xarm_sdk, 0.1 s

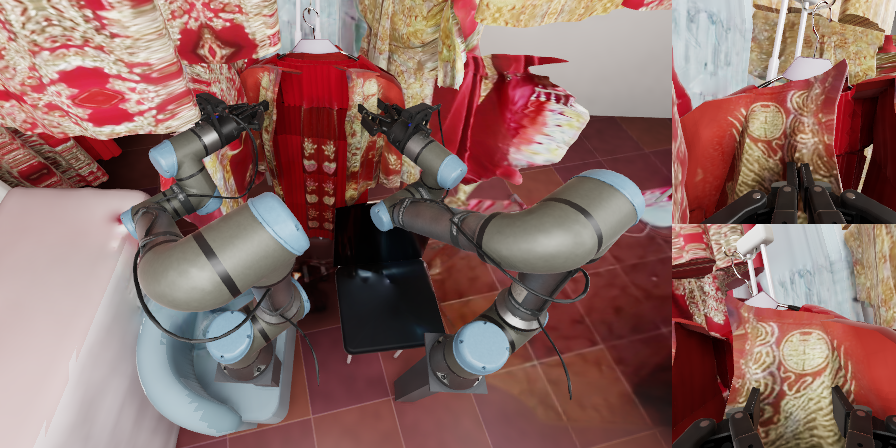R 580 -20 1274, 76 65 5, 64 -74 -19, 63. L 558 263 1278, 78 -63 -9, -61 -78 14, 7. Camera -191 47 1896, 52 1 -85, 4 -100 1
right.set_servo_cartesian([580.3, -19.5, 1274.0, -75.4, -78.6, -63.8])
right.set_gripper_position(612)
left.set_servo_cartesian([557.6, 262.7, 1277.8, 121.9, -80.7, 19.5])
left.set_gripper_position(65)

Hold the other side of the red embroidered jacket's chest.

right.set_servo_cartesian([581.8, -19.9, 1273.8, -71.4, -78.8, -68.2])
right.set_gripper_position(222)
left.set_servo_cartesian([559.3, 262.7, 1277.7, 120.6, -81.5, 20.9])
left.set_gripper_position(1)
